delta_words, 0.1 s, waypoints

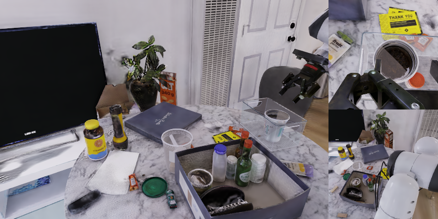R 509 393 858, -64 75 -17, -28 -3 96, 74. Camera 596, -1 45 89, 100 3 0

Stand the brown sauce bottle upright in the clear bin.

R left 45 up 39 near 47 tipaway 4 ccw 8 tipright 6 close 26
